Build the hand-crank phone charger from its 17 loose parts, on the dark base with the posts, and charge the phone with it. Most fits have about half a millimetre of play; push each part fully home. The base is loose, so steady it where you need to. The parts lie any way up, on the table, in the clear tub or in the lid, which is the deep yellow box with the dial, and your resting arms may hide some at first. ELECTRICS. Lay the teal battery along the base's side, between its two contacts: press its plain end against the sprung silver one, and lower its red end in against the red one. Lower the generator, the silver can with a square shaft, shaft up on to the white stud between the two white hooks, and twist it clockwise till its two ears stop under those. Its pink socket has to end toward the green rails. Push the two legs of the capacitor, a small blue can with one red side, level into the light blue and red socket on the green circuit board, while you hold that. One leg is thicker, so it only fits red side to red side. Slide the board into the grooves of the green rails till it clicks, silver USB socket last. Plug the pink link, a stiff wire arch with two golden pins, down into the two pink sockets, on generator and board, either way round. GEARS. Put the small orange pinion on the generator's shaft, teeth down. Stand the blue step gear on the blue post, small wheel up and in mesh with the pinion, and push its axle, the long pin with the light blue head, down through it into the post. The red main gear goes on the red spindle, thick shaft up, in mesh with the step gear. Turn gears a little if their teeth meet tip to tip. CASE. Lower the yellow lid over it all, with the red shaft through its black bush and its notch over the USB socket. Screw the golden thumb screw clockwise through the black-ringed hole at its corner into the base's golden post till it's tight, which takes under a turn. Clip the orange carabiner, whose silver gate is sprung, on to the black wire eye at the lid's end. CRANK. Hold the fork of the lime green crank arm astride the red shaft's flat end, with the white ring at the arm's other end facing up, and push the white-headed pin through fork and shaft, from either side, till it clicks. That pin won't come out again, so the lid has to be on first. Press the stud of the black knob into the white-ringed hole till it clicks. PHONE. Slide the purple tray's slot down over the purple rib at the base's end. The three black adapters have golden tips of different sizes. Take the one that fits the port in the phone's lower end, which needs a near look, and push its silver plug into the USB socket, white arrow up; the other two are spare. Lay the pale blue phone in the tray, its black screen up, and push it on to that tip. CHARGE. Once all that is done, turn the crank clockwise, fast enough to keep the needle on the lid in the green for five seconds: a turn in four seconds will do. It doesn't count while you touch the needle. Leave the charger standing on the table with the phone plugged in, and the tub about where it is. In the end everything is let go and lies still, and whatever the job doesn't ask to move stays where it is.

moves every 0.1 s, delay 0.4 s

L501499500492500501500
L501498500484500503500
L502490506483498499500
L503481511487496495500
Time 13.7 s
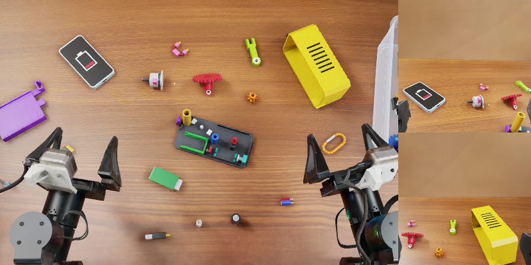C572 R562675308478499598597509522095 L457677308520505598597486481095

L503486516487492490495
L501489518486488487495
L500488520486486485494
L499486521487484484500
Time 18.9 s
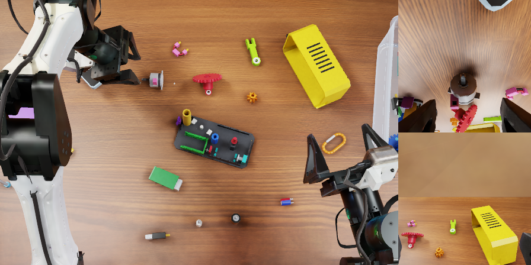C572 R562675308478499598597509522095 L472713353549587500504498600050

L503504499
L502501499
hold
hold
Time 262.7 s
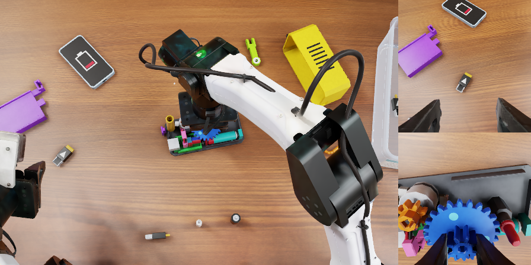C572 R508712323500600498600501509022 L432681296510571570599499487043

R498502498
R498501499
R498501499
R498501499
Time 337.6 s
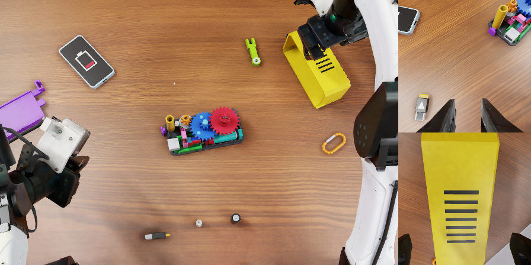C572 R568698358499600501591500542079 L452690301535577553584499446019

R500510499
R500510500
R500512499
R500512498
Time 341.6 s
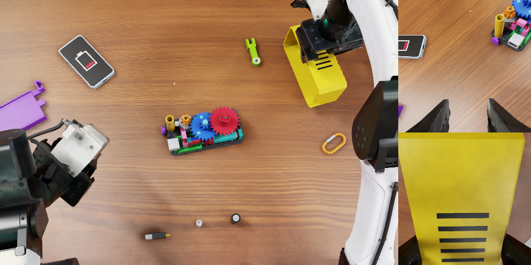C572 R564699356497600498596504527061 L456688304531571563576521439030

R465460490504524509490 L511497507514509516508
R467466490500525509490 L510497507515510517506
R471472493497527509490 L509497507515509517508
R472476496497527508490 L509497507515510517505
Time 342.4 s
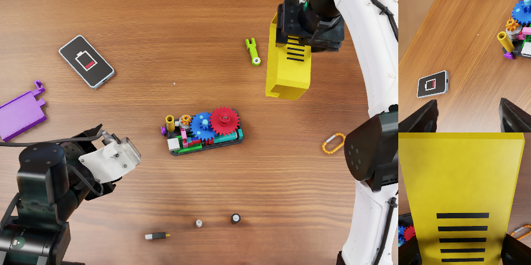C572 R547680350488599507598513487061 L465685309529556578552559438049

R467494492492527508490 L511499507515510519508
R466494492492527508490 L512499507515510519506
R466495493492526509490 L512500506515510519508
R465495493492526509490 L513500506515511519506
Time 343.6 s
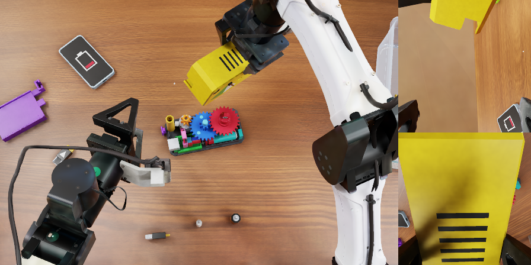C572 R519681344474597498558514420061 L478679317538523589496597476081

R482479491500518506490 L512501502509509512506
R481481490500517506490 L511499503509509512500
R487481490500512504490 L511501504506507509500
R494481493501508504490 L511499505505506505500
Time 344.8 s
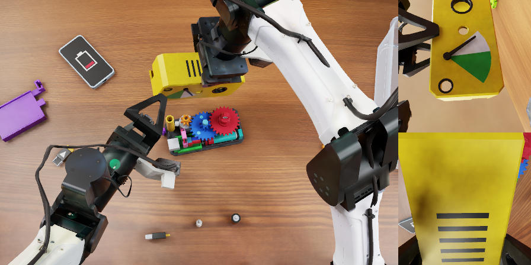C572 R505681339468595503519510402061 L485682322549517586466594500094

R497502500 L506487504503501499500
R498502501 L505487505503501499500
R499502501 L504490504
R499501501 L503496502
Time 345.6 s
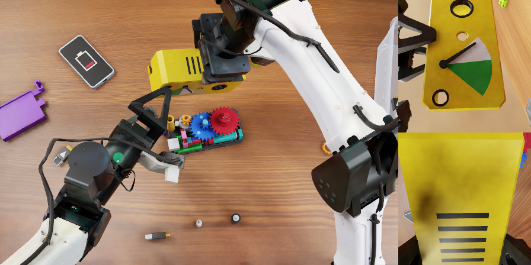C572 R505677338467594506519513403061 L487679324550514585467594504094

R500504501
R500504501
R500504501
R500504501
R500502501
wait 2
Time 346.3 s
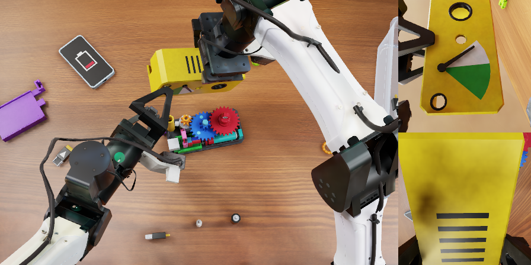C572 R505676338466594506519513403061 L488679324550514585466594504094

hold
hold
L504501508499500499500
L509503516499500498500
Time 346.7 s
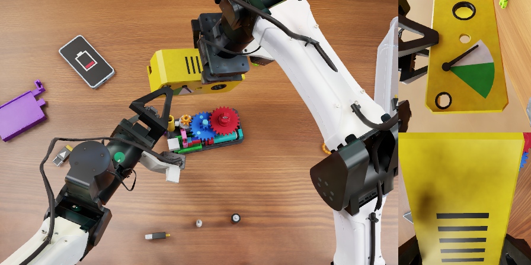C572 R505677339466594505519512403061 L488679324550514585466594504094

L512504520
L512507520497499499500
L507505512
L506503512
L505502512
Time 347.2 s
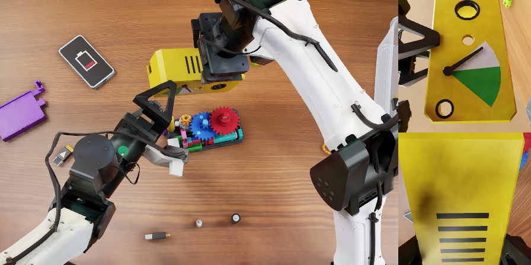C572 R505677339466594506519513403061 L490679328551513585467594505094

L506503513
L503503508
L503503506
L503503506
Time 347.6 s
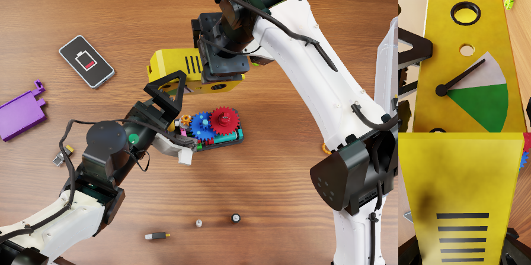C572 R505677339466594506519513403061 L493680333551514585466594504094

L503503507
L503504507
L503503507
L503503506
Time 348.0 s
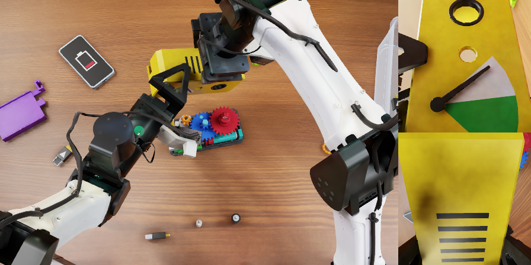C572 R505677339466594506519512403061 L495680336551514585466594504094

L501502504
L500502502
L499502500
L499503500
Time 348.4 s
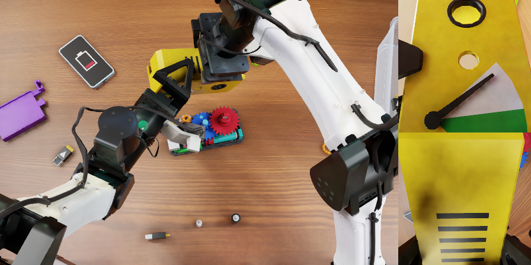C572 R505677339466594506519512403061 L497681338551514585466594504094

L499503500
L499503500
L499503500
L499503500
L499502500
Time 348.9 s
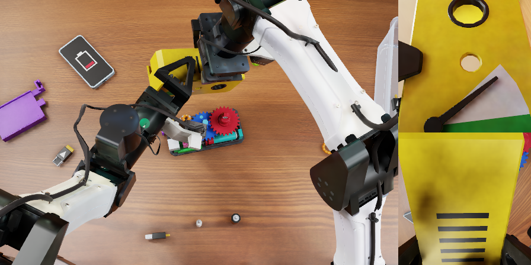C572 R505677339466594506519512403061 L497681339551514585467594504094

hold
hold
L500501499500500500460
L500501499500500500460
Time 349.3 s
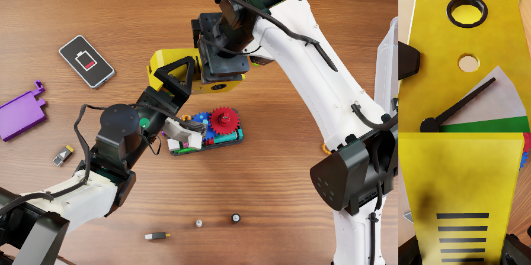C572 R505677339466594506519512403061 L497681339550515585468595503094

L500500500501500500460
L500500499501501500460
L500500499500501500460
hold
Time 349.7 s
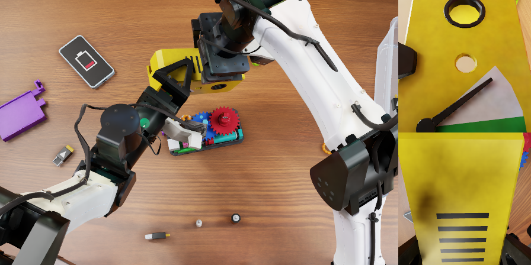C572 R505677339466594506519512403061 L497682339550515585468595502080

hold
hold
hold
R499500499500499500514
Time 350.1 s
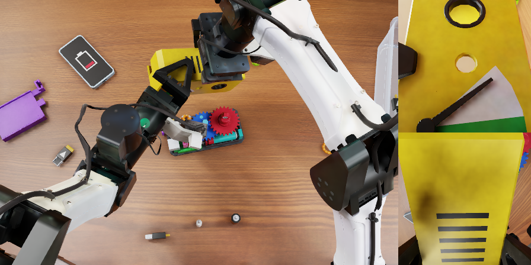C572 R505677339467594506519513403061 L497682339550515585468595502080

R500500499500499500511
R500500499500500500510
R501501500
hold
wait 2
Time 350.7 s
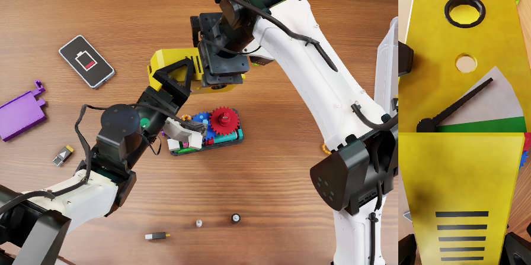C572 R504677339466594505519512403072 L497682339550515585468595502080

hold
R507486500
R514472499
R510474502
R505487506
R503502504
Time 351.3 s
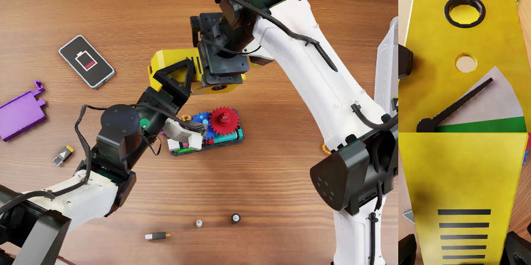C572 R504676338466594505519512403072 L497682339551515585468595502080

R503504503
R503504503
R503504503
R502503503
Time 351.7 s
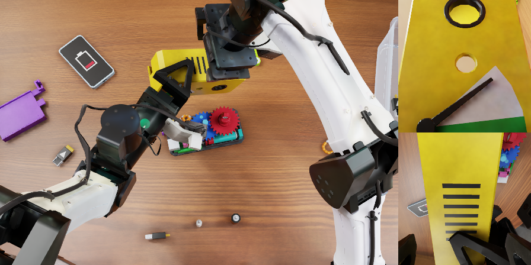C572 R506668337465594506519513403072 L497682339551515585468595503080

R502501502
hold
hold
hold
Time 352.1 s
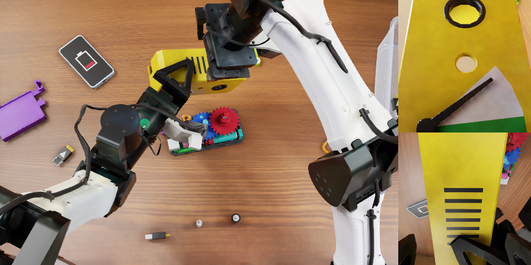C572 R506669338466594506519513403072 L497682339551515585468595503080

hold
hold
hold
hold
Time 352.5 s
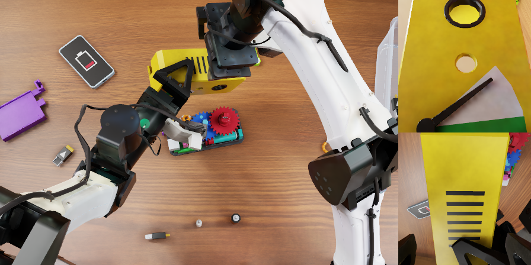C572 R507670338466594506520513403072 L497682339551515585468595503080

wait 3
R504501497505495499500 L486503496493499497490
R509502495510489498500 L471507492485498495490
R510500492509490498500 L476501494488498494490
R513490490513487499500 L478490497490498491490
R514487491517485499500 L476488498487499489490
R516488490519482498500 L469486497484498488490
R517491489520481498500 L470479498485499486490
R517493489520480497500 L484477498485499486490
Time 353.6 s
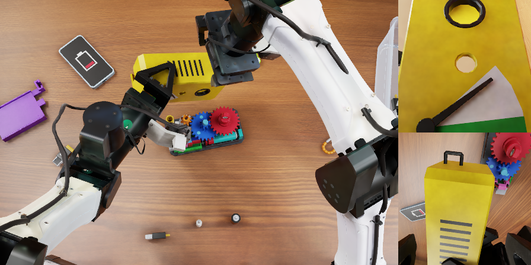C572 R508674338466594507528517405072 L489684337548526584469594489080

R517494489519480497500 L496480498485500486490
R516494489519479497500 L503483500484500486490
R515494489519479497500 L503487502482498486490
R515495488519479497500 L504487503482497487490
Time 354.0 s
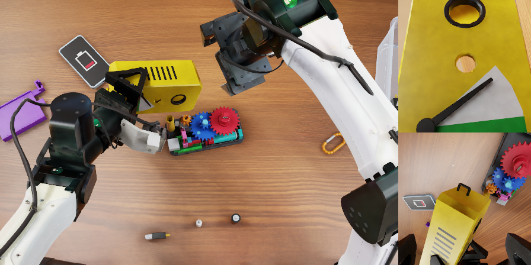C572 R511672336463591518542534416072 L476687333545542579477591464080

R514495487520479497500 L505488503482497487490
R513495487519478498500 L504491502481496487490
R513495486519478498500 L504492502480496487490
R511496487519478498500 L506492502480496487490
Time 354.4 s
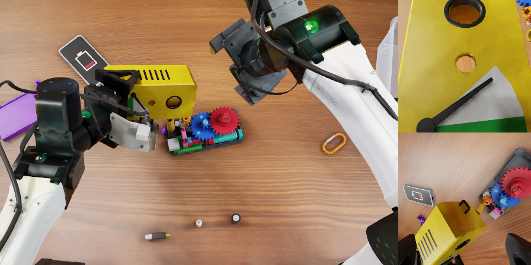C572 R515672334460588527558547433072 L475686330549554569487582444080

R510496485519478498500 L507492503480496487490
R509496485519477498500 L507493503480496487490
R509496485519477499500 L507493503480496487490
R508496485519476499500 L516496500479497487490
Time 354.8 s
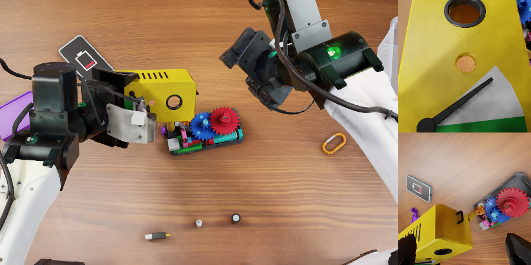C572 R520672333456582536570556456072 L475686328551565557497567426080

R507497485519476499500 L524498498479497487490
R506497485519476499500 L535503499479497487490
R505497484519477499500 L544506499479497487490
R502497486514482500500 L535504501484497489490
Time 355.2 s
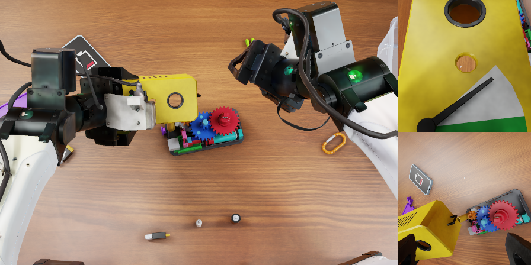C572 R524672331450576541577560481072 L476686326555572543506547412080

R502497486514482500500 L535505501483496490490
R502498486515481501500 L539506502482496489490
R501498487513484501500 L535504503485497490490
R501498486514482501500 L530513499484496491490
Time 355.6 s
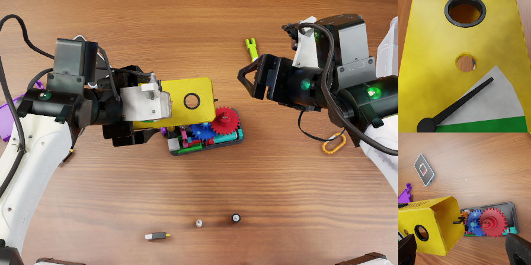C572 R528672329444570543580560507072 L485689324560574529512527404080

R501498486516480500500 L529519497484496492490
R501499487513484501500 L524516497487498493490
R499498486515482501500 L515519497491499495490
R500499486517481501500 L508519501496499496490
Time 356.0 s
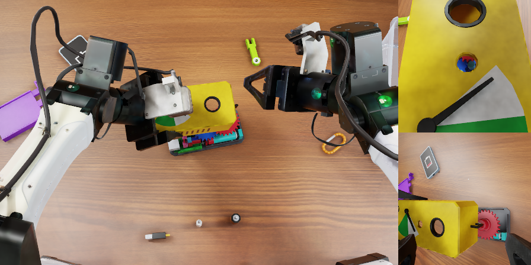C572 R530672328438566543578557525072 L494693322564574519517510402080

R502502486519478501500 L506518499496500497490
R501504486519477501500 L505514496495501497490
R504513482520476501500 L506509497496501497490
R508522479520475501500 L506506498496501497490
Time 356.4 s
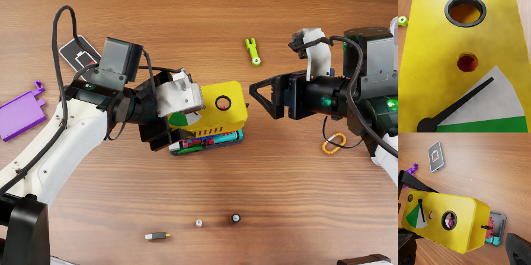C572 R532673327433561541574552543072 L499697323567573516521503402080

R508533479519475501500 L505507497496501498490
R504537481520475501500 L505507497496501498490
R499528484516480502500 L505505498497501498490
R499528484516481502500 L504502498
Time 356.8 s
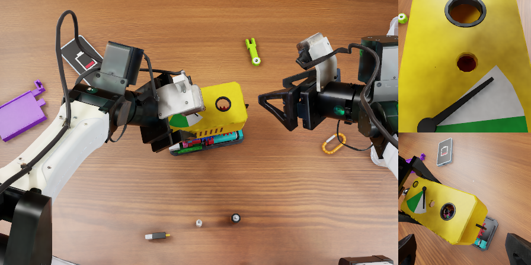C572 R536676325426555538565542563072 L500699323567572517521503402080

R500530486518480503500 L503501498
R500527486513484503500
R500526485513484503500
R499521486514485503500
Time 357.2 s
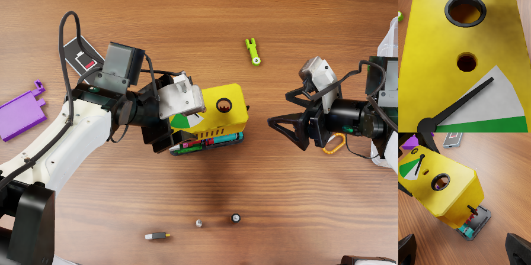C572 R540687322420551531551531580072 L500701323568572514521499402080

R500523486513486503500
R498518485510488503500
R498514488510489503500
R498511490510491504500
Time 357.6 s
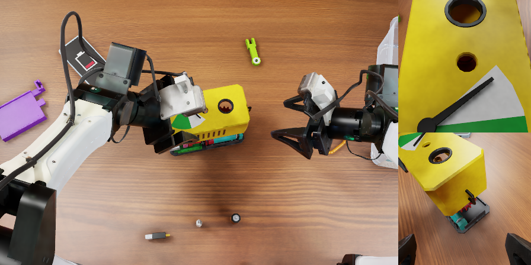C572 R542696321416548525539521590072 L501701322569571513521499402080

R499509492509492504500
R498506493507493504500
R498505494507493503500
R498503497507494503500
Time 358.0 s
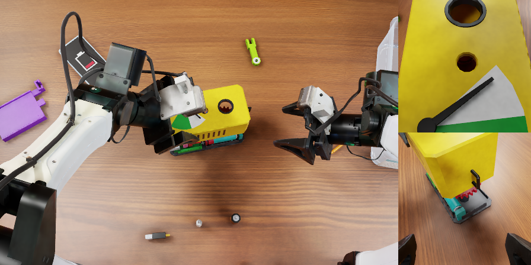C572 R543703319414547521529511595072 L501701322569571513520499402080

R499502499508495503500
R499500500508496504500
R498497500506497504500
R497495500504498504500
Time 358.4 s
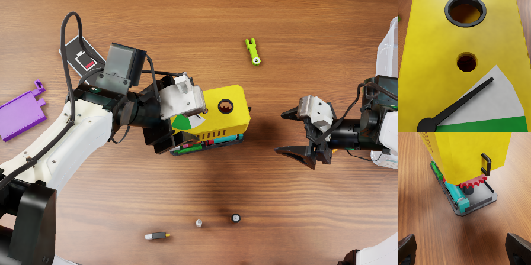C572 R544708318413546517523507597072 L501701322569571513520499402080

R497493500503499504500
R497494500502499504500
R497494500501499504500
R497494500501499504500
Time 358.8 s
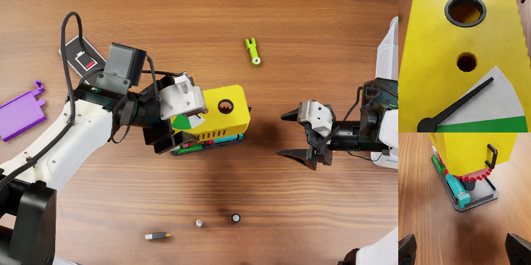C572 R544710318412545516519501598072 L501701322569571513520499402080

R497495500501500503500
R498496500
R499498499
R499499498
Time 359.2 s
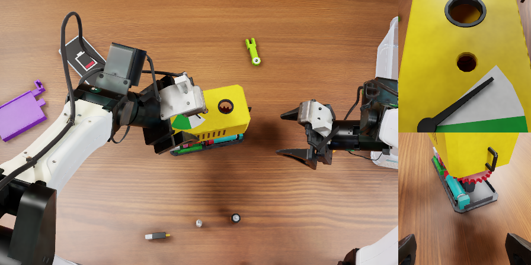C572 R544709318412544516518500598072 L501701322569571513520499402080

hold
hold
hold
hold
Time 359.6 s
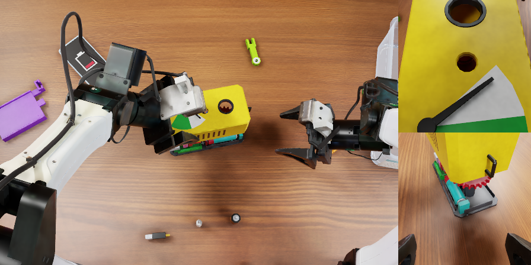C572 R544708318411542516518500598072 L501701322569571513520499402080

hold
hold
hold
hold
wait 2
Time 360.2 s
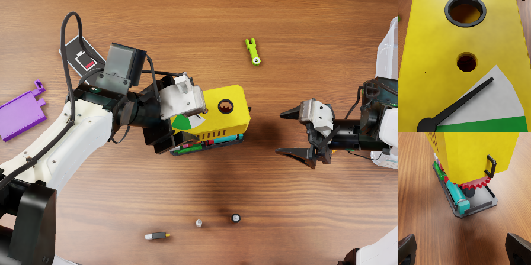C572 R543708318411542516518501598072 L501701322569571513520499402080

hold
hold
hold
hold
